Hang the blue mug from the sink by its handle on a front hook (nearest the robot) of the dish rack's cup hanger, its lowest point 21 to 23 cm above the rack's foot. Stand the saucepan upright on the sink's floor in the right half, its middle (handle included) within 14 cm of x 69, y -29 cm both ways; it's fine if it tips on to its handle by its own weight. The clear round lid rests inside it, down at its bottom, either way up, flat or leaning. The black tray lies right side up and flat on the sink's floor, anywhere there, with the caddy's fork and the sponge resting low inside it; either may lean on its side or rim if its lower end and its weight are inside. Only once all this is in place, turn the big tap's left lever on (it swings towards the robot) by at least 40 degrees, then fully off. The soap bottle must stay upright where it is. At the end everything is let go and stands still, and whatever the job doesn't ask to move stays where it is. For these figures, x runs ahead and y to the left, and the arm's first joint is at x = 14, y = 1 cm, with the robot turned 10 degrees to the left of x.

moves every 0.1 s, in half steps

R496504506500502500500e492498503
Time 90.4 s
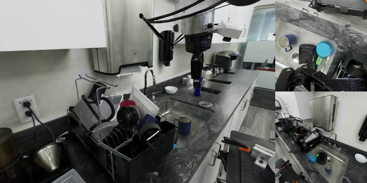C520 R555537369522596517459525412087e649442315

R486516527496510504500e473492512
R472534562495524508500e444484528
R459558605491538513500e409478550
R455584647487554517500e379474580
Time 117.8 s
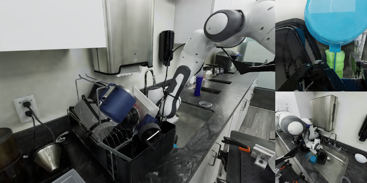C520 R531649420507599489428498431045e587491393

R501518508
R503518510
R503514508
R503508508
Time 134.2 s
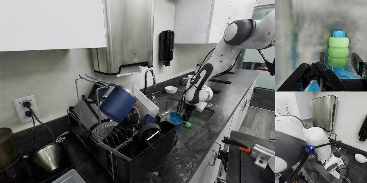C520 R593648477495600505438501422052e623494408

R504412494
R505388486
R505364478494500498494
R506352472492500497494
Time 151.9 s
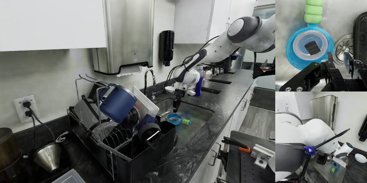C520 R571628480482596480448473419026e625494408

R495480390527484476500
R508480407523490478500
R518480437515496483500
R521480451513498485500
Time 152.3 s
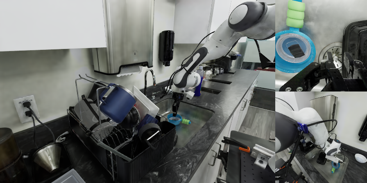C520 R568627468491599489453486413026e619482403

R520482463511498487500
R514484467511498489500
R510486469511500489500
R508486473509500491500
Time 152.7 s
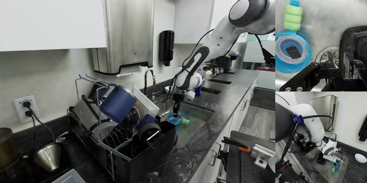C520 R568626464495600494456492411026e617478400

R508488475509500491500
R509488479509500491500
R509488479509502491500
R509488485508502493500
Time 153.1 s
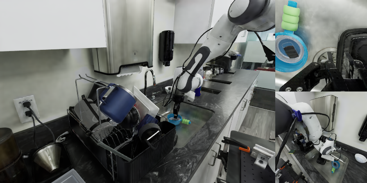C520 R567626461498600498458498409026e614476398

R509488489504504496500
R512488495502506496500
R512490499502506496500
R512490501502506496500
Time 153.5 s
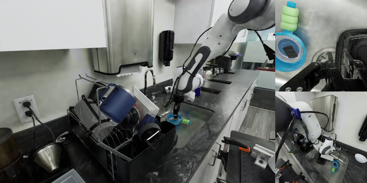C520 R568626460499600499458499409026e613475397

R510492499502506496500
R508492499
R506494498
R504496498
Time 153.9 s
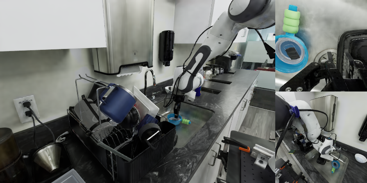C520 R568625460500600500456500410026e613474396

hold
hold
hold
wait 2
R498530502500498500500
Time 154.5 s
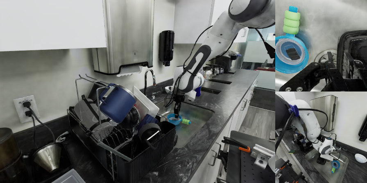C520 R569625460501600500456500410026e613474396

R498558502
R496584502500496502500
R490604507
R487614513
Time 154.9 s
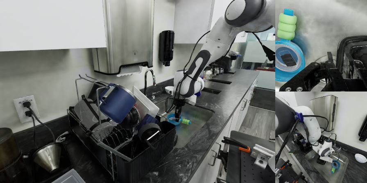C520 R570631458501600499457500410026e611477398

R485616521
R481606517502498502500
R477594514
R476568500502504502500
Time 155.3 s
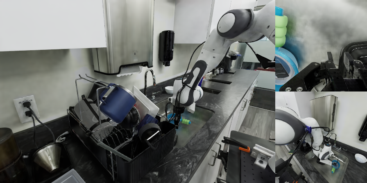C520 R570645456501600499458500409026e608487403

R475544488502510504500
R478526477502516504500
R484518471502520502500
R489514461500524502500
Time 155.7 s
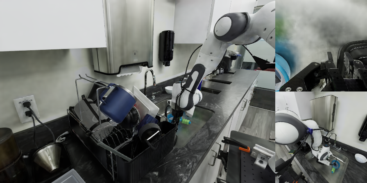C520 R567649453501600500452500412026e605490403

R491510456500526502500
R494506468500520502500
R497500480500512502500
R502480500500508502500
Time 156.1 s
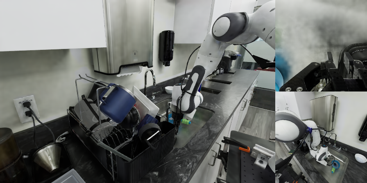C520 R566650448501600500446500416026e603489402

R507462512500506504500
R507428512500506504500
R504402504
R475396492503504514508
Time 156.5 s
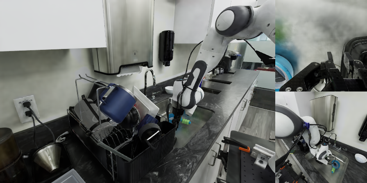C520 R566642452500600503444502417027e605483399

R447400481508502524508
R424428475512500531516
R412454474516500537510
R432480476512502529507
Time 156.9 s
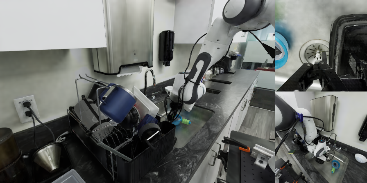C520 R555630450486598511445501416045e607476395

R431490484510504527511
R424494495512504525511
R412494502512504527510
R402502506509504521511
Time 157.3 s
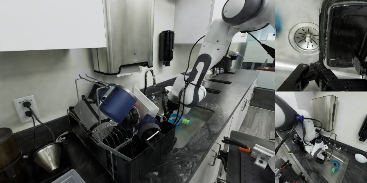C520 R545627448474595517446500416057e605476395

R398510511505504516510
R401514518505506512507
R419516525503506510500
R432518528503506508509
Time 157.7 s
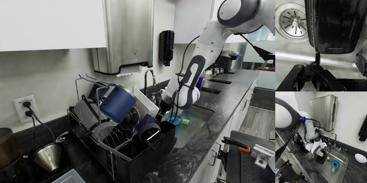C520 R532626447470593519445499416067e599478394

R444522530502504506509
R450522531500504504506
R454524529
R460524525
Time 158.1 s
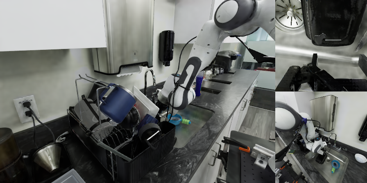C520 R526626449468593520445499416075e597481394

R465524522
R469522520
R471522520
R473520520
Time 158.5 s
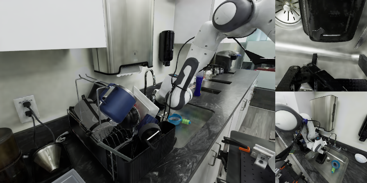C520 R522626450468592520446499416075e595482394

R475520518
R479522515
R485522515
R489522515
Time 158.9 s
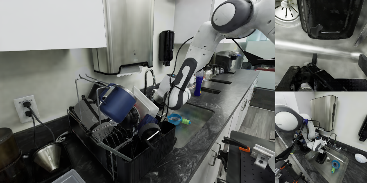C520 R520626451468592520446499416075e594483394

R493520514
R493520514
R495520514
R493518512
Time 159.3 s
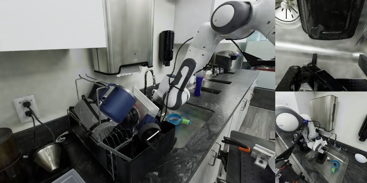C520 R520628452468593520444499417075e594484394

R495514508
R496508504
hold
hold
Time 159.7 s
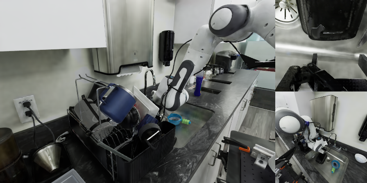C520 R519629453468593520443498418075e593486395

R500496498
R502496498
R502496498
R502496498
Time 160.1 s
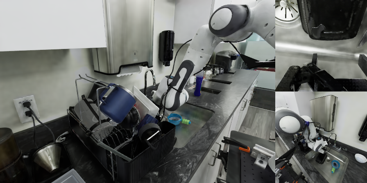C520 R519629453468593520444499417075e593486395

R502496498
R502496498
R502496498
R502496498
R490516505
R479536513500498500500
R467556524
R458574531502496500500
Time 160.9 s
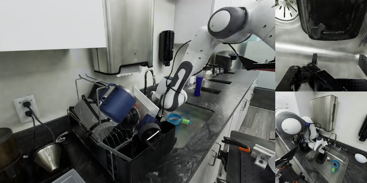C520 R518632454469593519445498417075e592489396

R460586529
R464592526
R473592522
R481590521
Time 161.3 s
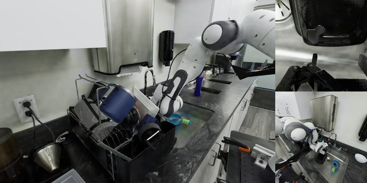C520 R514643455469593518445498416075e589499398

R497570514
R507552508
R520532503504502498500
R528516498502504496500
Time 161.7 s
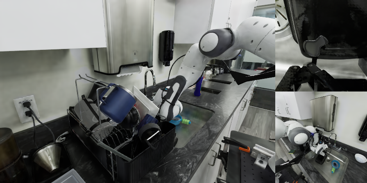C520 R516650455470594517445498416075e588505399

R536508496497508490500
R547506487493512486500
R555502480489516483500
R561496476487518481500
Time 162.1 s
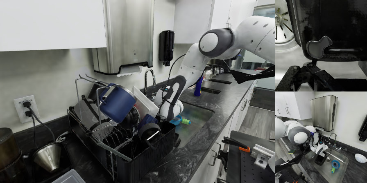C520 R521652454476596515442498418075e588504399

R562490474487520479500
R564488472487520479500
R562488472487520479500
R558490472489518481500
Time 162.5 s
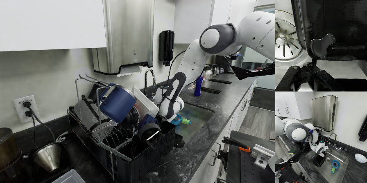C520 R528652451486599508436497423075e587500397

R549490477491516485500
R543490479493514486500
R539492481495512488500
R535492484497512488500
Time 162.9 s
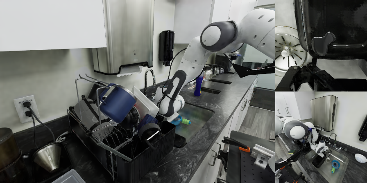C520 R532652449491600504433497426075e587498397

R531492486497510490500
R529492484497510490500
R529492484497508490500
R529492484499508490500
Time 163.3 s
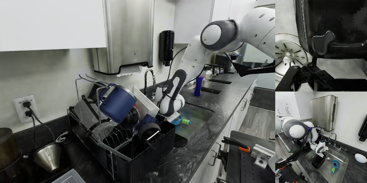C520 R535652447495600502432498427075e587497396

R523492488499506492500
R520492493502506494500
R520492493502506494500
R520494493502506496500
R520494493502506496500
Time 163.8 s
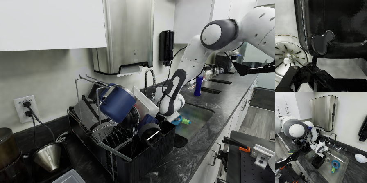C520 R535652447495600502432498427075e587496396

R520494493502506496500
R517494491502506496500
R515498489
R513502487
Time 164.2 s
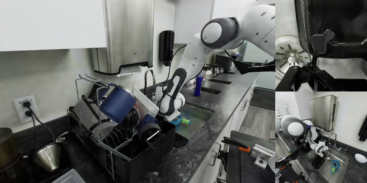C520 R536650447497600503430500428075e586495395

R511506487
R511510487
R511512487
R509512487
R511502485
R513492483
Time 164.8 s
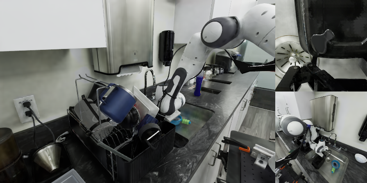C520 R536649447497600504430500429075e586494394

R515482481
R517476479
R519472479
R519472477
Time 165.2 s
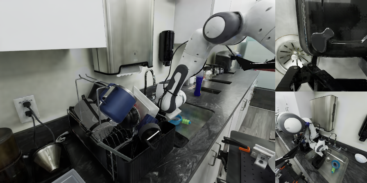C520 R537645447497600504430501429075e587490393

R521470477
R521470477
R522468474
R524466474
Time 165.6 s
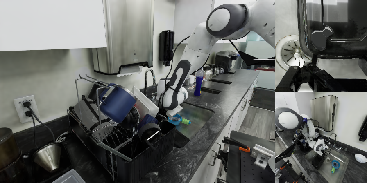C520 R538639445496600505430501429075e589484391

R526462472494500498500
R528460470494500498500
R530458468494500498500
R532456464494498498500
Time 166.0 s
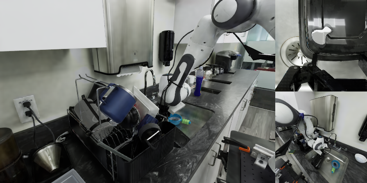C520 R540633444496600505429501429075e591479389

R534456462494498498500
R533456460494498496500
R535458460494498496500
R537458457494498498500
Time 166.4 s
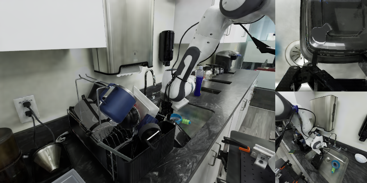C520 R544624440497600505429501430075e594470384

R539462457494496498500
R539462457494496498500
R539466457494496498500
R539468457494496498500
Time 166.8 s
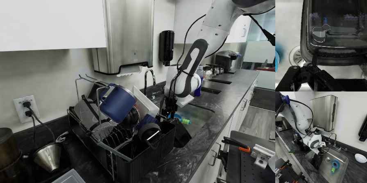C520 R549617435497600505429501430075e599463380

R539470457494496498500
R539472457494494498500
R539474455496494500500
R539476457498494502500
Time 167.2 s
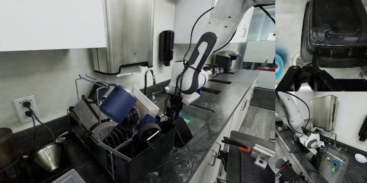C520 R555612429497600504428501431075e603457375

R539478457502494506500
R537480459507492510500
R534482462507492512500
R534484464509492511500
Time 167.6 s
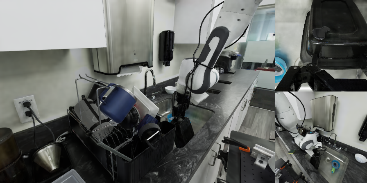C520 R561608423494600507427501431075e608452369

R530488468507492510500
R528490470505490508500
R524494474502490506500
R521496479502490504500
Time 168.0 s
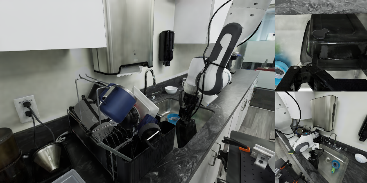C520 R568606416492599509427500431075e612448364

R515500483502492504500
R509500489502490504500
R506500494502490504500
R504502500504490506500
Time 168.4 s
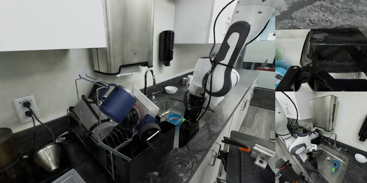C520 R573606411493599508427500431075e614446362

R500500504504492506500
R498500506504492506500
R493500512504490504500
R487498519504490504500
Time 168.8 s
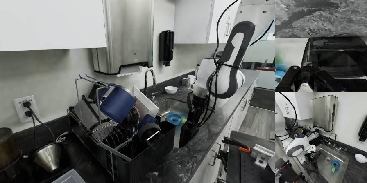C520 R575606408492599508427500432075e615446361

R482496525504490504500
R478496531504490506500
R476482534506490506500
R474468538506490506500
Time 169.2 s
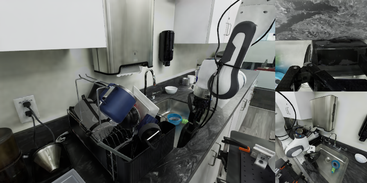C520 R576606407492599507428500431075e616445360

R475444542504494504500
R475424542502494502500
R476430556491498491492
R475444572481500479492
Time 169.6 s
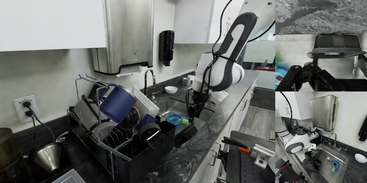C520 R575600409495600504428499431069e618443355

R469464584472504474487
R464482593468506472492
R466504594466508472489
R468524592464510470494
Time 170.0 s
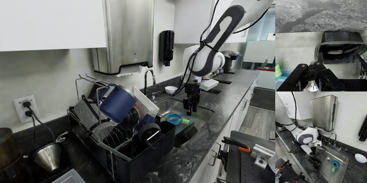C520 R575594416510599488426500433055e618445359

R473546584462510470494
R477560576462510468500
R480568567464510470500
R482566563468508472500
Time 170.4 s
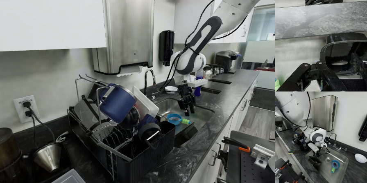C520 R575600421523592468422498437051e614454376

R484560559474508476500
R483544553485504483500
R483536551489504487500
R487528547491502487500
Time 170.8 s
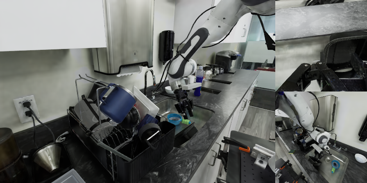C520 R576606423529585457420497440051e610464386

R489524545491502487500
R489526545491502487500
R489528543493502486500
R491530543493502486500
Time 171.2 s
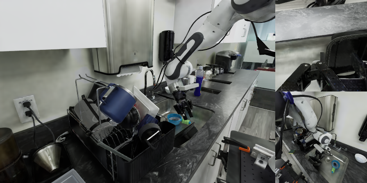C520 R576607424533582452419498441051e608468390

R491528541495502488500
R488522539497500492500
R488516539
R488512537
